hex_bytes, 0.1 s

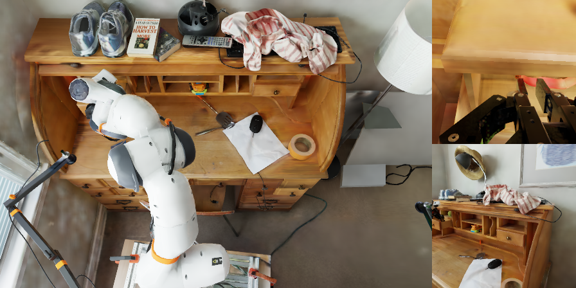R -461 1000 758, -6 81 58, -100 -1 -9, 19. Camera 1218, 0 89 45, 100 0 0

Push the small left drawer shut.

8157E47367F87E9804CF2
